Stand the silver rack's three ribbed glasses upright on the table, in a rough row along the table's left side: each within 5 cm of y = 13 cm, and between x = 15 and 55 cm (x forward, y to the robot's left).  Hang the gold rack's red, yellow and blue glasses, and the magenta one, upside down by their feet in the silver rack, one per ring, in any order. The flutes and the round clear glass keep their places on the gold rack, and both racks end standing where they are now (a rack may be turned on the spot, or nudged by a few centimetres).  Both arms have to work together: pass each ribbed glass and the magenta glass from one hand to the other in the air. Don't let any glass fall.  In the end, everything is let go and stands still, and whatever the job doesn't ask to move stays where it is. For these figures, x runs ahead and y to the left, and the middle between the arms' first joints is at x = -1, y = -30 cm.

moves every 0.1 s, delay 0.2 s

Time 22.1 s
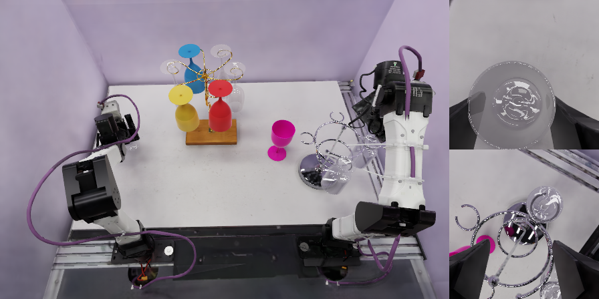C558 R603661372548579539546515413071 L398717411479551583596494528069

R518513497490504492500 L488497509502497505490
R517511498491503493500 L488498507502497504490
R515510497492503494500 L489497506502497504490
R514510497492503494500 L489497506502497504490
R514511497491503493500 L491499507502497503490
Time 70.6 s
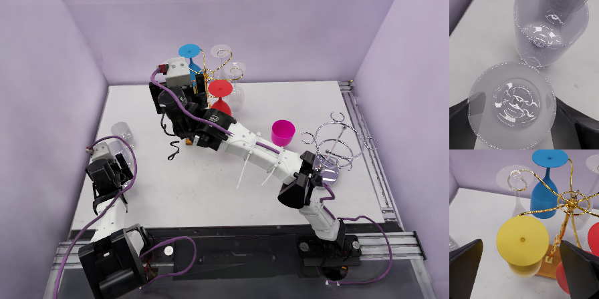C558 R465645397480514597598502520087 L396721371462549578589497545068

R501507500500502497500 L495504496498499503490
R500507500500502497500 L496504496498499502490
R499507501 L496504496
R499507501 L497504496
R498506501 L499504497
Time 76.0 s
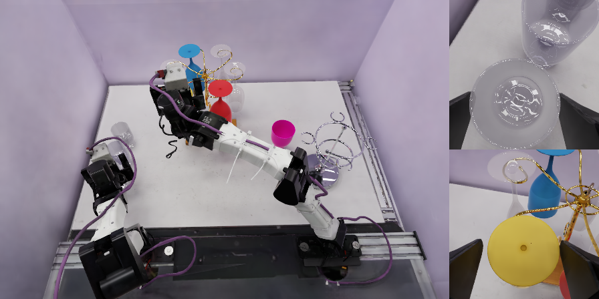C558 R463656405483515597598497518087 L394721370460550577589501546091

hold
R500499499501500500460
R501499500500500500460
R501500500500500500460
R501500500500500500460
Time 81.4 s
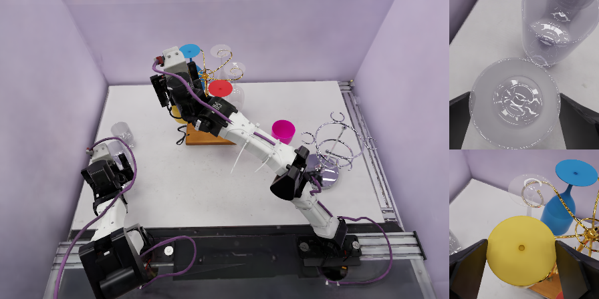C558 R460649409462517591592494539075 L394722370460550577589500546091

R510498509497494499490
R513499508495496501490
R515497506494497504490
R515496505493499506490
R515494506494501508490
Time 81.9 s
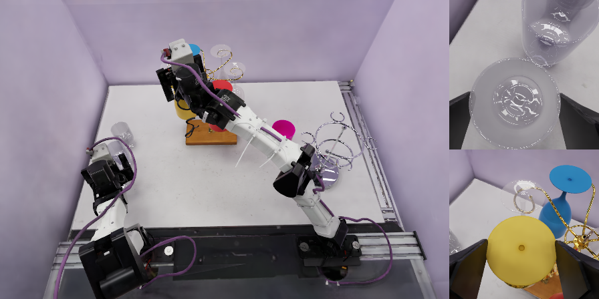C558 R464647412458519589590495543075 L394722370460550577589500546091

R514495506495502509490
R513497506495503509490
R512496503497503510490
R510494502499503511490
R511501499500503509490
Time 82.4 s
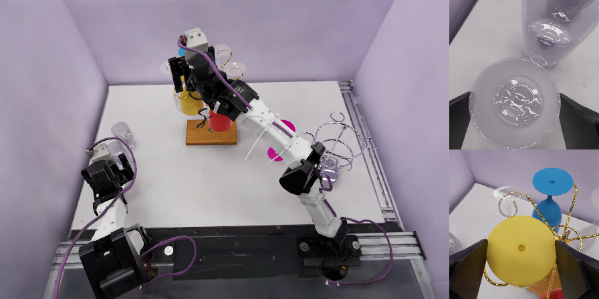C558 R471641414459519589591504541075 L394722370460550577589500546091

R512500498501504510490
R509503493501503509490
R505504489501502509490
R504507487501502508490
R503510487501502508490
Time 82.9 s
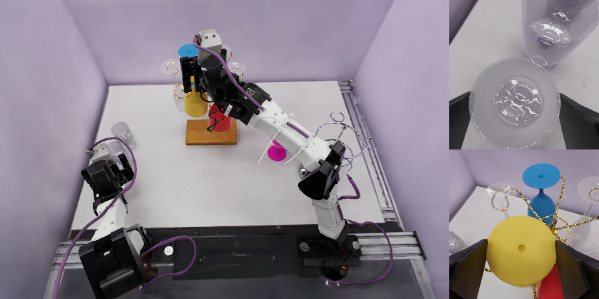C558 R478640410459517590591511539075 L394722370460550577589500546091

R499510491501502506490
R496509491501501506490
R494509492500501505490
R495513491499501504490
R495512493499501503490
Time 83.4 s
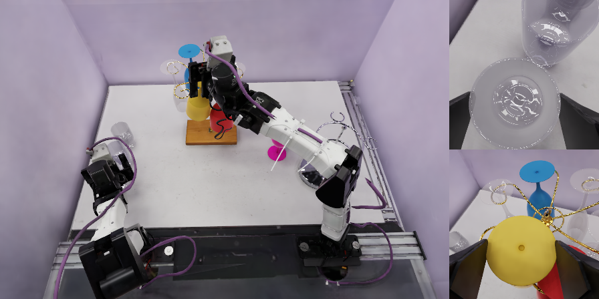C558 R482640406459514590591515539075 L394722370460550577589500546091

R494511494499501503490
R493511494
R492511493
R492513492499501502490
R493513493
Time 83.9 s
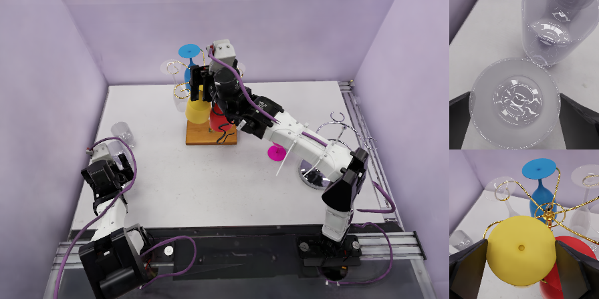C558 R482640402459513590591517539075 L394722370460550577589500546091

R494513496
R494512500
R493512501
R493513501
R493513501
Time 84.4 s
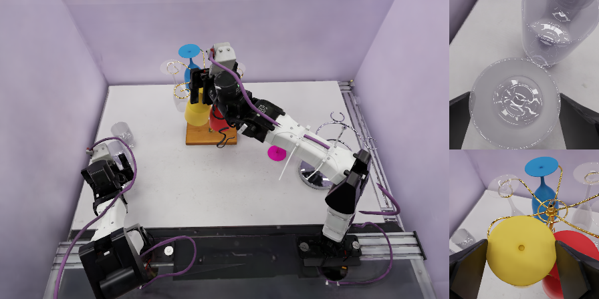C558 R482640400458512590590517539075 L394722370460550577589500546091

R493513501
R495510502
R496507502
R497506503
R497507502
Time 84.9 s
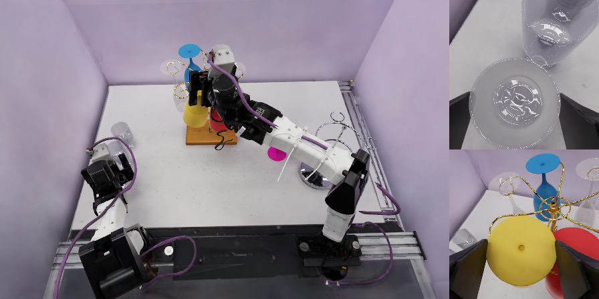C558 R481641400459512590590519538075 L394722370460550577589500546091

R497508502
R497508502
R497508502
R498506501
R499503500
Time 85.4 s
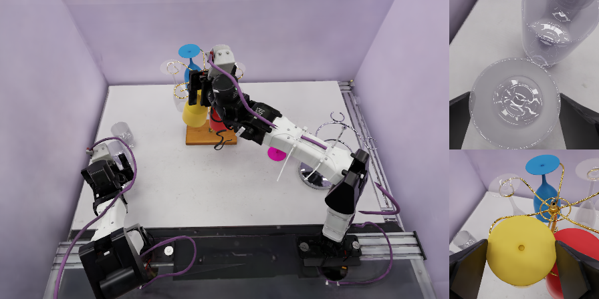C558 R481642400460512591591519538075 L394722370460550577589500546091

hold
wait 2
R502502489497499501490 L503495493497500499500
R504504479493499502490 L506491487494500497500
R510500467491499502490 L508484483495500498500
R518489458491499503490 L508476484497500499500
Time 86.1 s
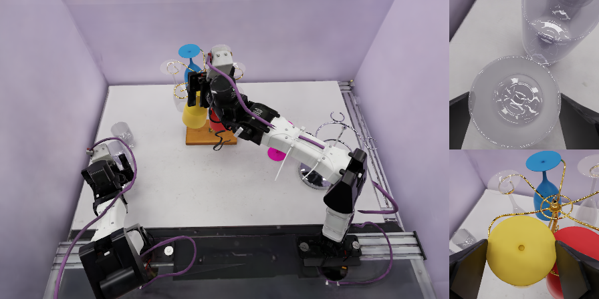C558 R480644400459514590590519538075 L395722368460552576589500546091

R532477456493501503490 L506473487499501500500
R542471459495502503490 L506475488500501501500
R539478470496503502490 L504479492
R542486477497503499490 L504476495501502503500
R543492482497503496490 L502472497501502504500
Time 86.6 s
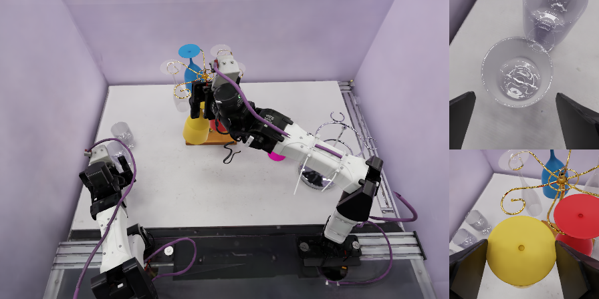C558 R486639385456520588589525538075 L398715362461552576589501546091

R540496485497503495490 L501469500503502505500
R546491489498504495490 L504466504504504505500
R552488494500506495490 L507466506504505505500
R554490497500506495490 L508468506504505505500
R557492502501507494490 L511468508505506505500
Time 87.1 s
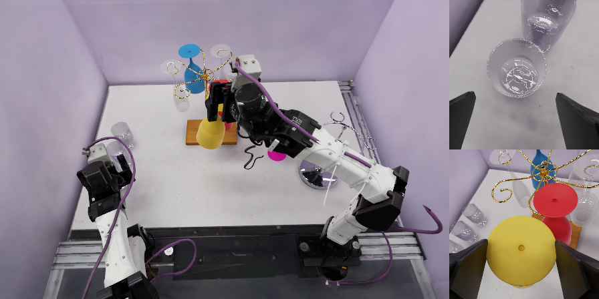C558 R496637380458523588590524537075 L399710361461551577590501545091

R557492504502507493490 L512470509506506505500
R555494505502506492490 L514471511506507505500
R554494505502506492490 L519471513507508504500
R553495504502506493490 L524471515508510503500
R552495504502505493490 L527471517508511503500
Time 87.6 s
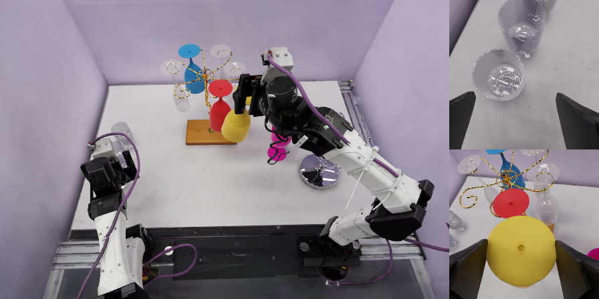C558 R515633382468523592594520528075 L405704364467548582593502536091

R552495504502506493490 L530473518509511501500
R551494504502506493490 L533473519510511501500
R549495503502506493490 L535474521511511500500
R549496503502506493490 L536475521511511499500
R549496503502506494490 L536477521511511498500
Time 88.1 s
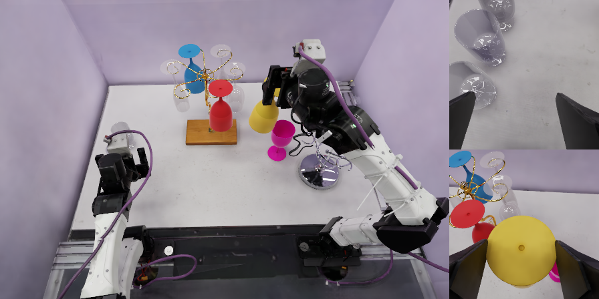C558 R535630387480521596597514517075 L418701369482545588598503518091

R548495503502506494490 L537479520510511497500
R548495502503506494490 L540481519510511497500
R546495501503506494490 L541483518510511497500
R546495501503506495490 L542484517510511497500
R531492500504503496490 L528485513509507497500
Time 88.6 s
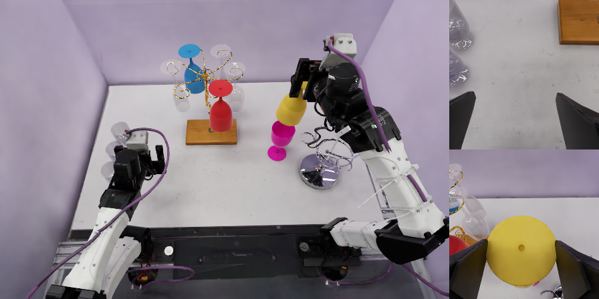C558 R554629390494519598600509504075 L433699374500540592600501499091

R530491500505503496490 L528487512508506497500
R532491500505504496490 L530489510507507496500
R541490502506507496490 L540491510507510496500
R533488501506506497490 L531492508506507497500
R531488499506505496490 L530491508506506497500
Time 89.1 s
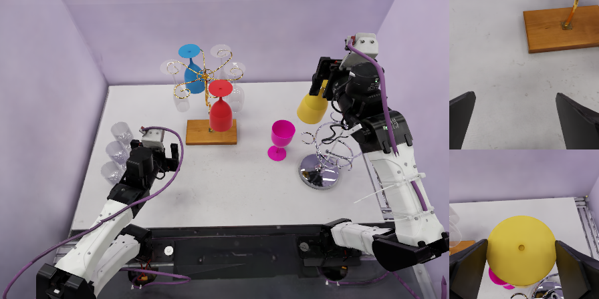C558 R570629392505518598600505494075 L447698378514536592599499485091

R533487499507504496490 L532489507507506496500
R541488499507506495490 L540490507507509496500
R534488498506505496490 L531488507507507496500
R529488498506504496490 L531489507507506496500
R530489498506504496490 L534487506507507495500
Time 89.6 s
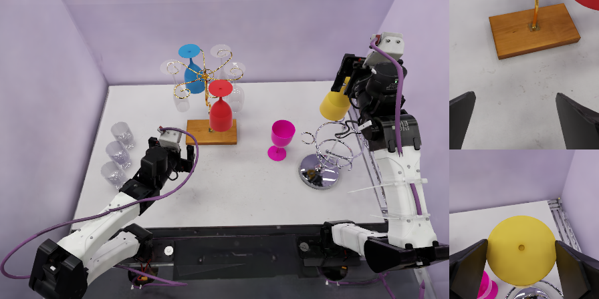C558 R586629393519515597598502480075 L461700379527534590596498472091

R538491497506507495490 L543485504508509494500
R540494496506508495490 L548486504508510494500
R533495496505506495490 L549484504508510493500
R527494496505504496490 L547480505509509493500
R526496496505503496490 L548477505510509492500
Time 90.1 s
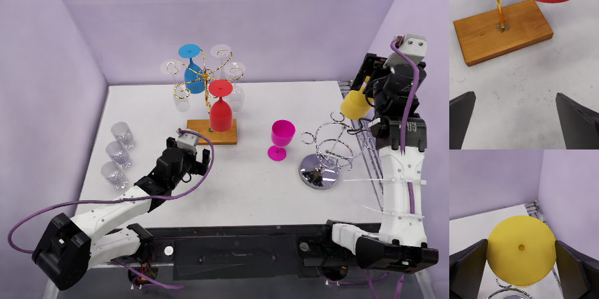C558 R601630393531513594595500469075 L475704378538534586592499460091

R525499497505502496490 L550472505511509491500
R522501497505502496490 L550470505511509490500
R523507497504502497490 L550470505511509490500
R524511496503502497490 L550471505511509491500
R527516494502503496490 L551472504510510491500
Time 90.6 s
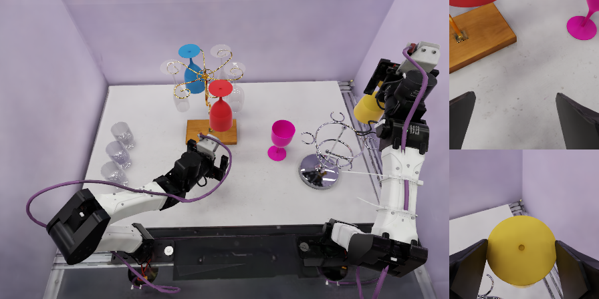C558 R613636393538512591592499461075 L492707377551532580585498447091

R525520492501503497490 L549473505510510492500
R521522491500502497490 L546473506510509492500
R519522489500502497490 L545474507509509492500
R513511491501501497490 L537474506508508493500
R511512489501501497490 L541475509509509493500
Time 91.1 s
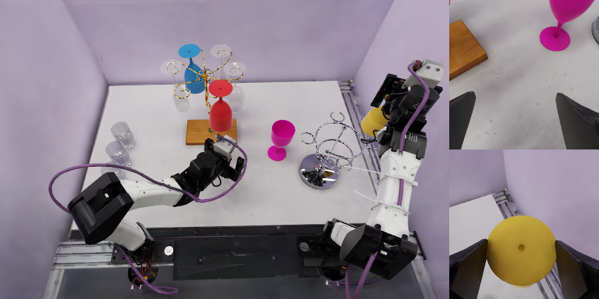C558 R624651390545518587589498455075 L507708377559527576579498439091

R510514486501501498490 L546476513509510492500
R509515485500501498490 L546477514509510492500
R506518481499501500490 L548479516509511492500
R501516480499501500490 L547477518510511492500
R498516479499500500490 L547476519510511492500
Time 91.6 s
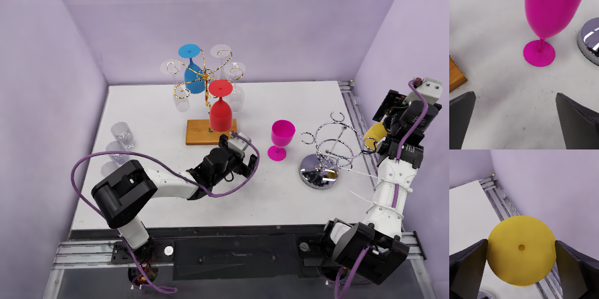C558 R628661386548523585587498451075 L518709381565524572575498434091

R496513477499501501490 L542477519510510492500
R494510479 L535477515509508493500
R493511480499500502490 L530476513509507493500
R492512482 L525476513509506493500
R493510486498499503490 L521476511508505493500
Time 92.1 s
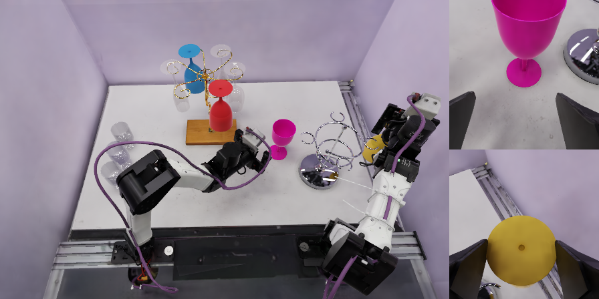C558 R628668378550525583586499448075 L531710387572519566568498427091

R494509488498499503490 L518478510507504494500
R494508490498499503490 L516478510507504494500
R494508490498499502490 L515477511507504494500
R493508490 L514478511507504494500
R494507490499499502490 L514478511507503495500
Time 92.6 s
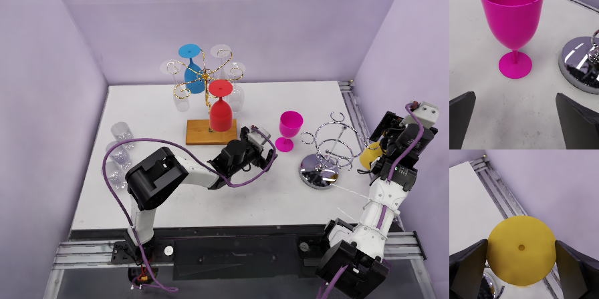C558 R626671374550527582585499448075 L536709389575516564565498424091

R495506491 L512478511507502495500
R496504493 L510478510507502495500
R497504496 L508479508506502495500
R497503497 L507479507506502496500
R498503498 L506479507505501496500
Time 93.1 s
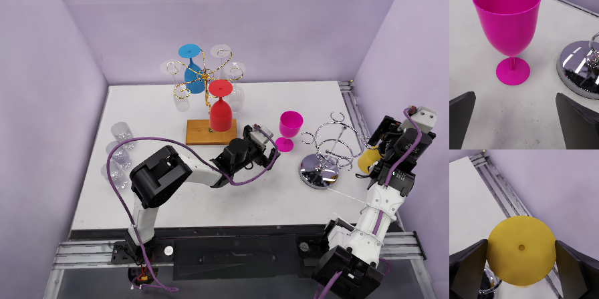C558 R625672371550528582585500448075 L538709390577514563563499423091

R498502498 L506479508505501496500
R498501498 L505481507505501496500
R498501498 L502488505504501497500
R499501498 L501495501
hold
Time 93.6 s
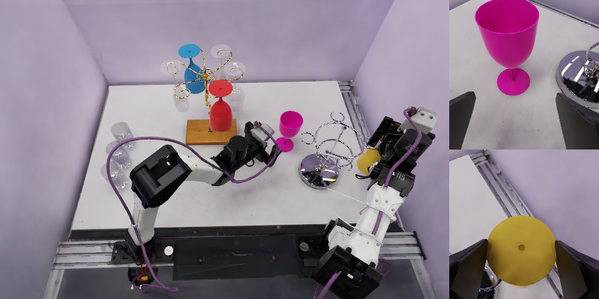C558 R624673371550529582585500448075 L540705392578509562563500422091

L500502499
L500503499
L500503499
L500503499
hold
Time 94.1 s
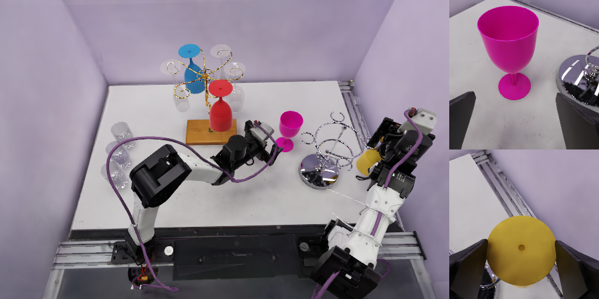C558 R624673370549529582586501449075 L540704392578507562562501422091

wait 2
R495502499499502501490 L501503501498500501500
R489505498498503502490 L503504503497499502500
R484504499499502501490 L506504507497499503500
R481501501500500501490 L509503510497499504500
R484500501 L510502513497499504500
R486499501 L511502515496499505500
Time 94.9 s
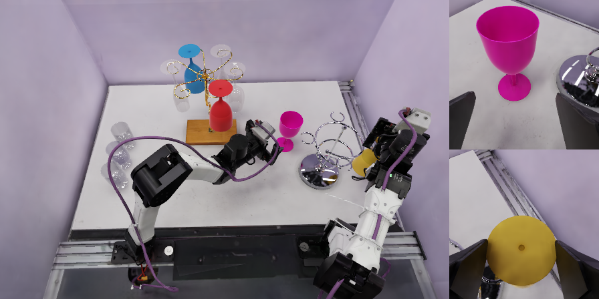C558 R620674371547530583587501450075 L541703393578508562562501422091

R486500502500501501490 L510504515496499505500
R486499502501500500490 L508505515495499506500
R492499500 L503508511496499505500
R496503500 L502509509496499506500
R500507500 L502509508496499505500
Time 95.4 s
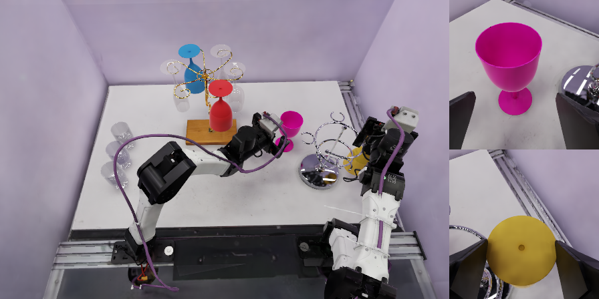C558 R613673372544530585588501453075 L547701398578510562562501422091

R501507501501502500490 L503507507496499505500
R501505501 L502506506497499504500
R502500502503502500490 L500506505497499503500
R502499502503502499490 L499506505497499503500
R502500502503501500490 L499505505497499503500
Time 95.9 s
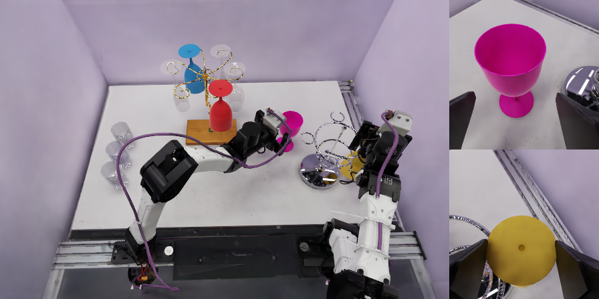C558 R612679372544533584588501453075 L548702400577514562563501422091

R502500502 L499504505498499503500
R502499501 L498503504
L498503503
L497504503
L497504503
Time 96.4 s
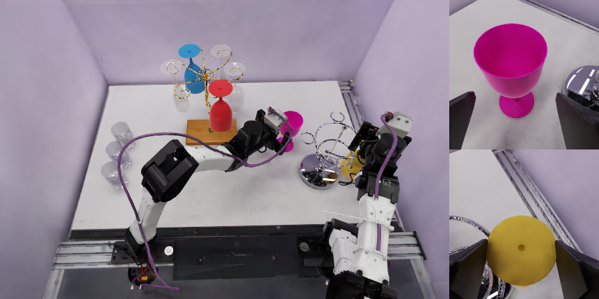C558 R612679372544531584588501453075 L549702401577515562563501422091

L498503503
L498502502
hold
hold
hold
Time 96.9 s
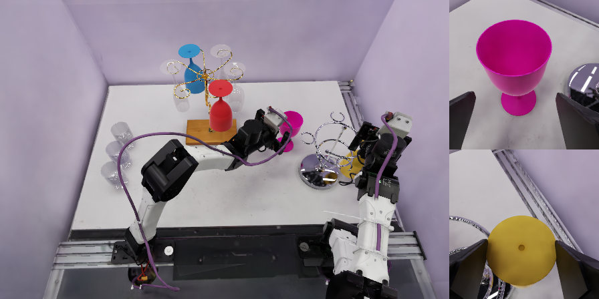C558 R612679372544531584588502453075 L548704402576517562563501423091

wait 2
L504502503
L507506506499500501500
L510506508
L510505508
L510504508
L510502508
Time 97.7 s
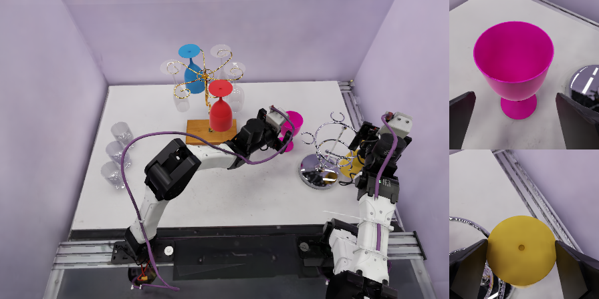C558 R612678372544531584588502453075 L550705403576518562563501423091

L511502509500500500500
L512504509
L512504509
L511504509500500500500
L507503505
